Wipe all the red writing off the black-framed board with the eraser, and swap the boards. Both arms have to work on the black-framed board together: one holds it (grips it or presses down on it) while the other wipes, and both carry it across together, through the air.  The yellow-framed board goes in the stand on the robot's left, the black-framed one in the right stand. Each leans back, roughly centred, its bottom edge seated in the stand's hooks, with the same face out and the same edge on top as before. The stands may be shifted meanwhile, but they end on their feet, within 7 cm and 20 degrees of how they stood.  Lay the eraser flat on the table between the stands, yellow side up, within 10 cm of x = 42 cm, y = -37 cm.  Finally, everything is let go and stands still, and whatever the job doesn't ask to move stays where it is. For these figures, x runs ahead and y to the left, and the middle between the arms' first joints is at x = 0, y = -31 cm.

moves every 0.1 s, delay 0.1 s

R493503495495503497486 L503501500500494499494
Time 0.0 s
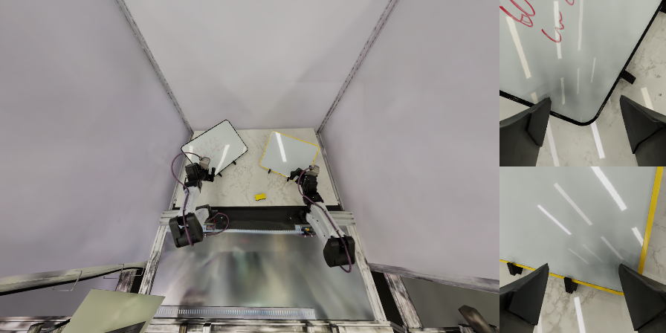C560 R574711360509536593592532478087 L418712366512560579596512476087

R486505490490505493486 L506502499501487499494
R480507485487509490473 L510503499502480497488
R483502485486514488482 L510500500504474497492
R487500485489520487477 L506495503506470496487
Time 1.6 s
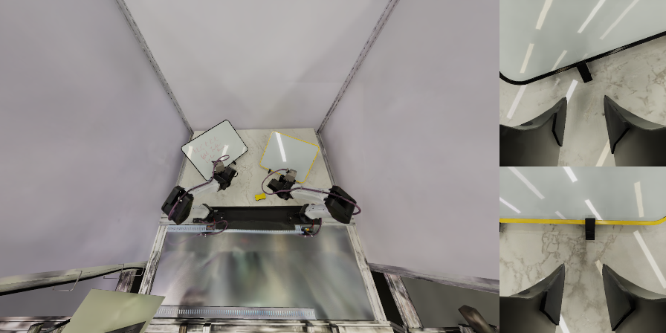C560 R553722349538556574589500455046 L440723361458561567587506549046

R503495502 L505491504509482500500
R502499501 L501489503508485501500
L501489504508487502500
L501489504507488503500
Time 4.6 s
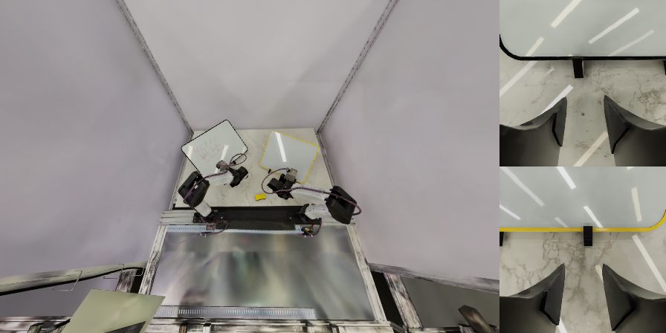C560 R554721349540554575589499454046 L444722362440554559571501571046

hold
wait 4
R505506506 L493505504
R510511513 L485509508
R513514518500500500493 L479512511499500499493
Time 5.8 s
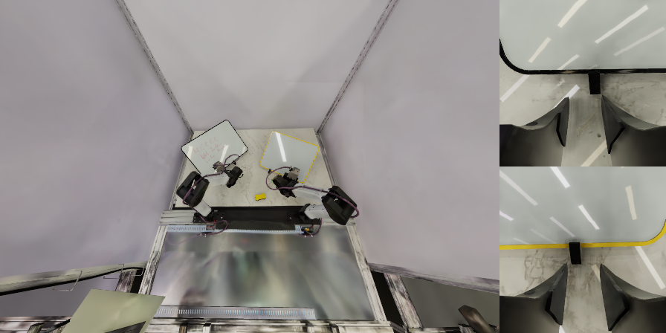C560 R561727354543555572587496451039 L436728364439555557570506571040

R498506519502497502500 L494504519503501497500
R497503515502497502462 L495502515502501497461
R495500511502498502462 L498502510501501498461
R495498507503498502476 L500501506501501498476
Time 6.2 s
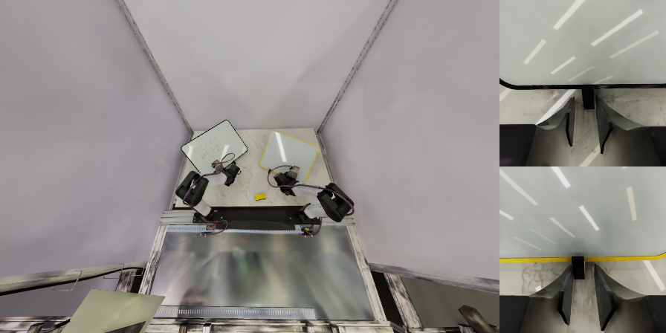C560 R562730359541555573588496453014 L434729368440554559571501571014

R497498505502499502488 L500501503499501499487
R497498504503500503488 L500501503499501499487
R497498504503500503488 L500501503499501499487
R497498504503501503490 L500501503
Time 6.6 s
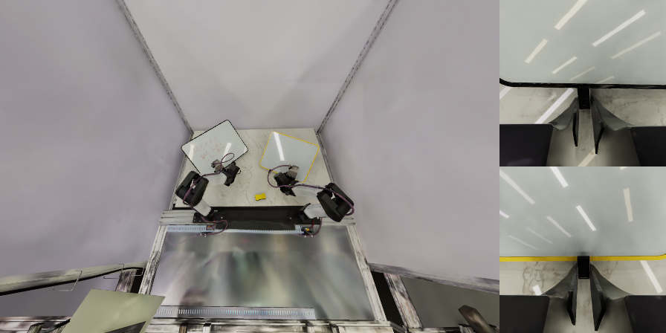C560 R562730359541555573589495455014 L434729368440554559571501571014

R497498504503501503490 L500501503
R496495507503502504490 L500499501499503499490
R495492509503503504490 L500496500499505499490
R493492518503506503490 L500495499499509500490
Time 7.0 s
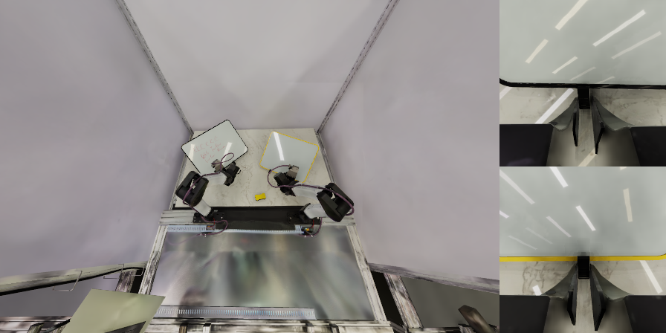C560 R562730359541555573589494455014 L434729369441554560571501570014

R490492526503509503490 L500494497499512500490
R488492533503512504490 L500495496498515500490
R487492534504513505490 L500497495497517500490
R488492533504514504490 L502497497497519501490
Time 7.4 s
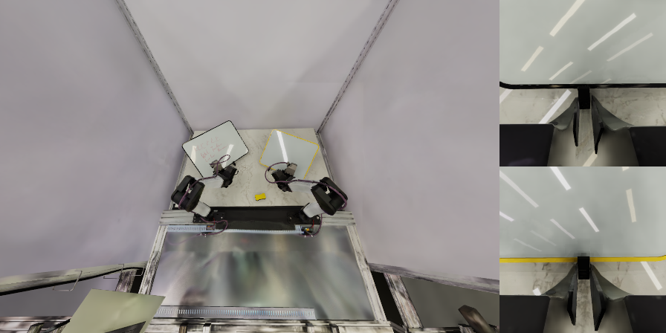C560 R560730364546555570586493449014 L433727368446553565577499564014

R489492533504514504490 L504498498497521500490
R489493533504514504490 L507499499497524500490
R491493532504514503490 L508499499497526500490
R491494532505514503490 L511500500497527500490
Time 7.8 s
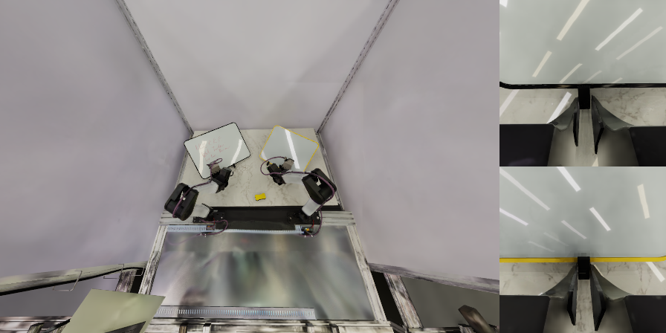C560 R557730373553555565580493441014 L430727366455553572585500553014

R500500500500500500490 L500500500500500500490
R500500500 L500500500500500500490
R504500488
R503499490 L502497501
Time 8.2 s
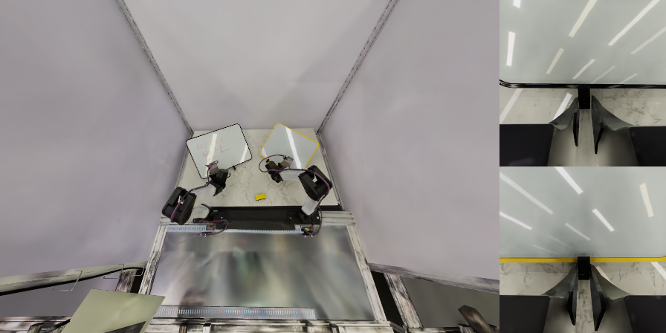C560 R556730376554554565578496438014 L429728365459553574587500549014

R503500490497499499490 L502497501
R503499491497499498490 L502497501
R503499491497499498490 L502497501
R503500491497499498490 L502497501
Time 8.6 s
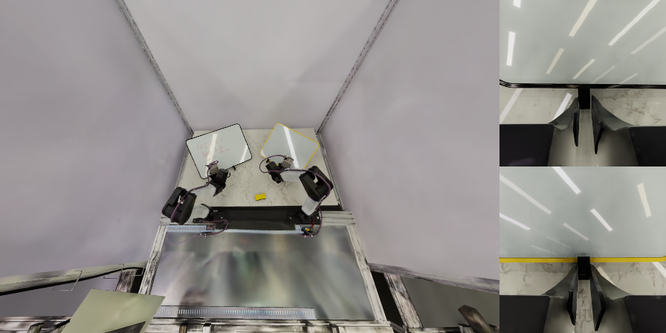C560 R556730375553554566579497438014 L429727365459553574587500549014

R503500491497499498490 L502497501
R503500492497499498490 L502498501
R503499493497500498490 L502499501
R503500495 L502499501
R502500497 L502499501
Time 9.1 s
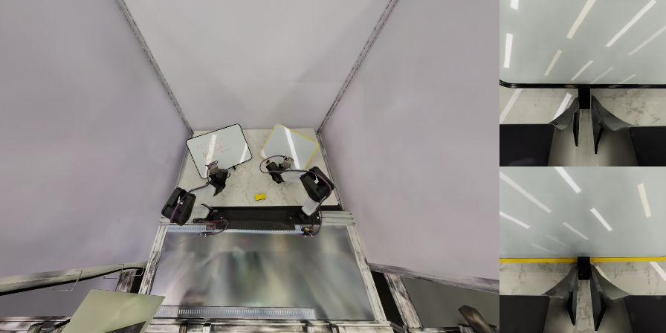C560 R557730374553554565579495439014 L429727365459553574588500548014

L502499501
L502499501
L502499501
R498497512502506501490 L505500502499505500490
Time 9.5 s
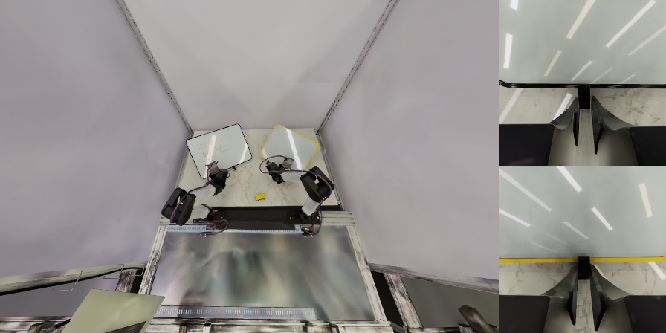C560 R557730373554555564579494439014 L429727365459553574588500548014

R495495521503510502490 L507500503499508500490
R492494530505512503490 L508500503499510500490
R492493532506512503490 L509500503499511499490
R494494532507511503490 L512502503499513498490
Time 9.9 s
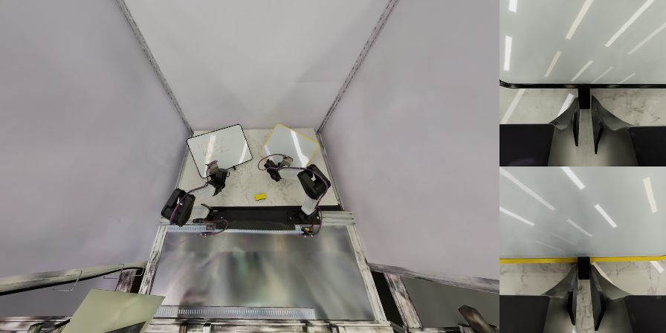C560 R555730375558556559575492434014 L429726366460553575589502546014

R495494531507510502490 L514503502498514497490
R496494530508508502490 L516505502498515497490
R497494529508507502490 L517506502499515496490
R498494526508506501490 L517507501499513495490
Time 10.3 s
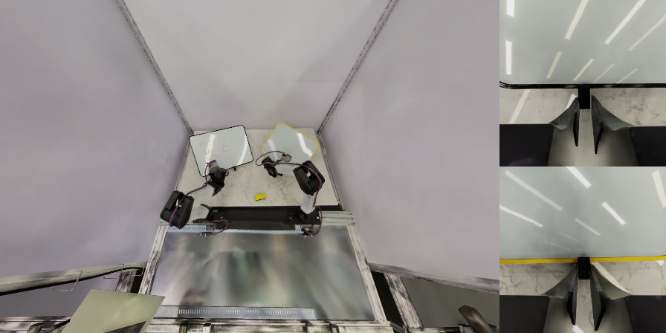C560 R554730379562557554570492429014 L429725366465553577592505538014

R497494527508506501490 L515508500499513495490
R497493528508506501490 L514508500499512495490
R497492528508506501490 L513509499500512495490
R497492527508505501490 L513509499500511495490
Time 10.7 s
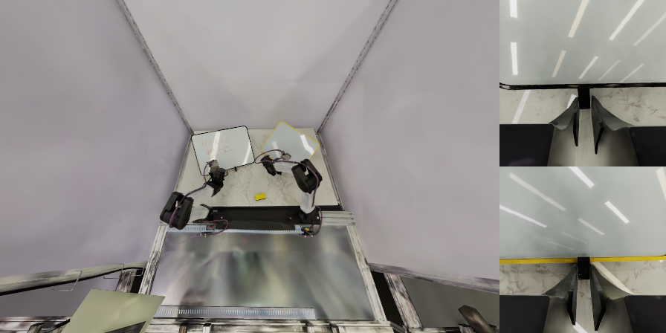C560 R553730381564557552567492426014 L430725367469554578594505534014

R498492525509504501490 L513509499500510495490
R498492523509503501490 L513508498499509496490
R499492522509502501490 L512508498499508496490
R499492522509502501490 L512508498499507496490
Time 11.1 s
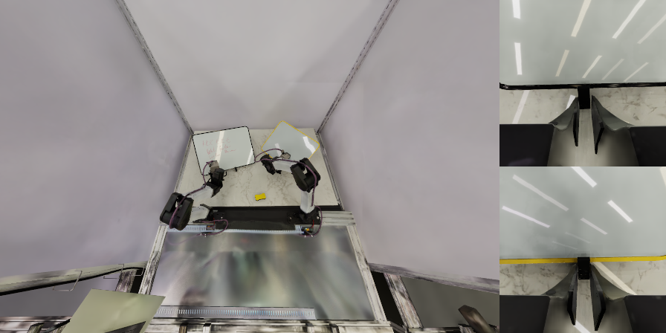C560 R553730382564557551566492425014 L430725367472554579595504531014

R499492522509502501490 L512508498499507496490
R499492522509502501490 L511507498499506496490
R499492520508502501490 L509506498499505497490
R498492517508501501490 L507504499499504498490
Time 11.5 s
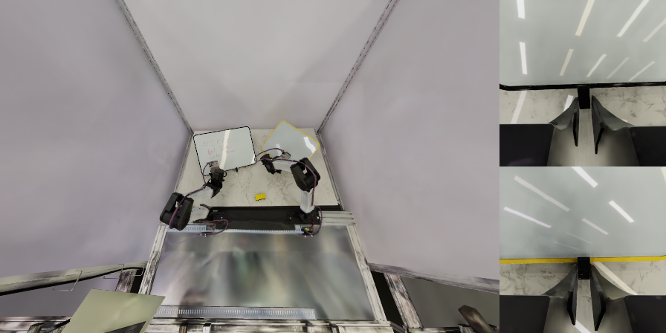C560 R554730384565557550565493424014 L432727367476555580596502527014

R497493513507500501490 L504503499
R496493510506500500490 L502502499
R496493508505500500490 L501502499
R497493505504500499490
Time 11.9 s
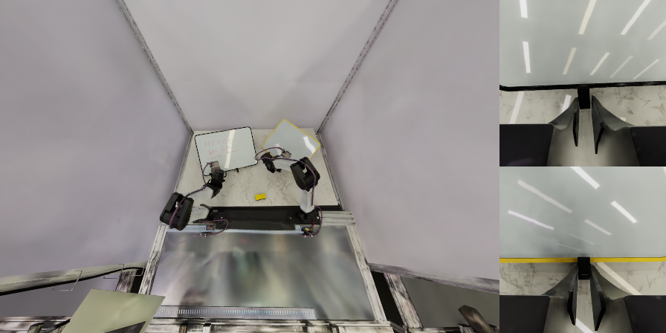C560 R554730386565556551564495424014 L433727367478555581597501525014

R497493504504500499490
R498493503503500499490
R499494502
R500495502
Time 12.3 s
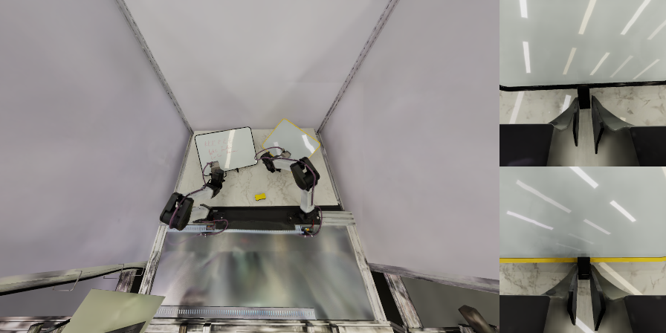C560 R553730387565556552564497424014 L433727367478555581597501525014

R501496501
R501497500
hold
hold
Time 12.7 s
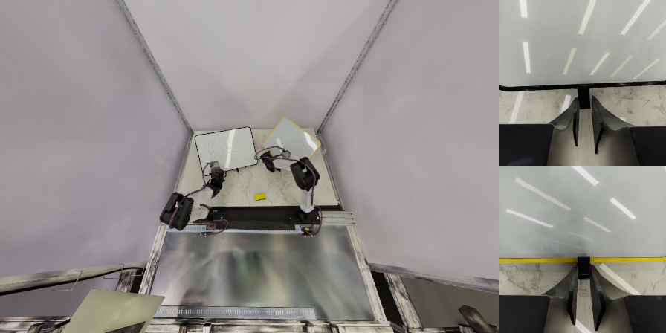C560 R553729388565554553564497423014 L433727367479555581597501525014

hold
hold
R500500499500500500534 L500501499500500500533
R500500499500500500534 L500501499500500500533
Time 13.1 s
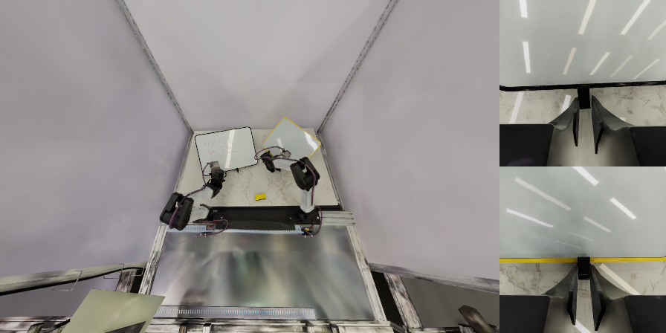C560 R554728388566553553564498423016 L433727366480555581597501524016

R500501498499500501530 L499500500500499500529
R499508493495498503500 L489492505503493502500
R499512490493498503500 L486489507505491503500
R498512490493498503500 L486489507505491503500
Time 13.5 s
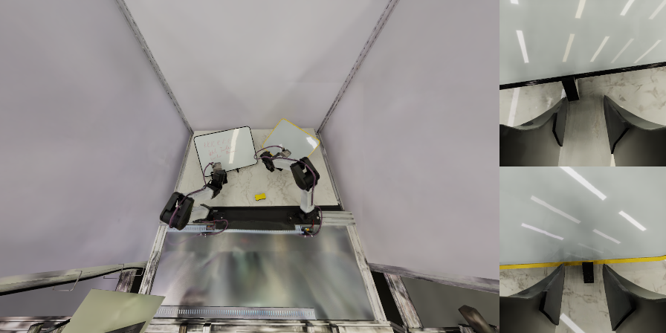C560 R554725390568548555563501422046 L437730364488560579599499516045

R498512490492498503500 L488489507505491503500
R499512490492498503500 L489489507505492502500
R499511491493498502500 L491490507505494501500
R499508492495498501500 L495491507504495500500
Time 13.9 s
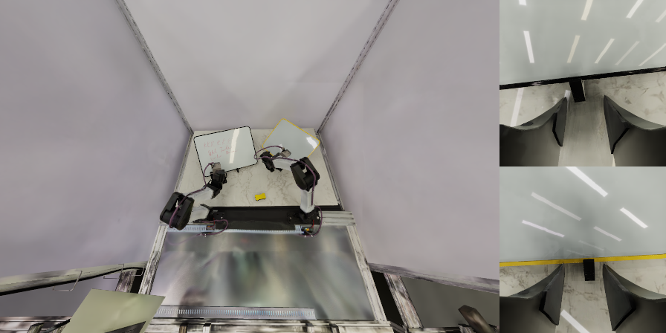C560 R553727390566551555563501422046 L435730365483559579598502520045

R500505495496498500500 L498492506504497499500
R492495490 L503486495503498499500
R484486485 L507482482
R474475487502495502507 L516480472498506501507
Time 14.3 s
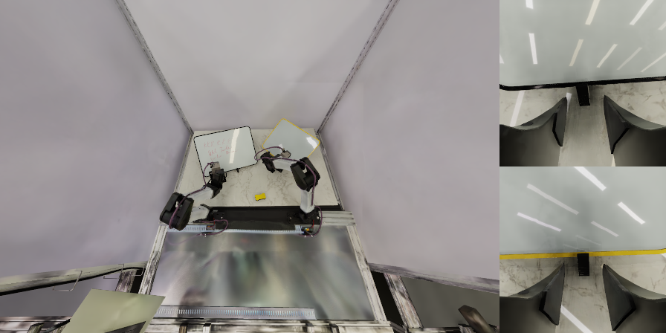C560 R553728386565554553565496424046 L434726365479555581597501525045

R464466495505491507507 L523484466493511503507
R472469503507493508505 L515498470490510505505
R474470514507490510505 L515509472485513508500
R474475521507485510505 L516515473484516511500
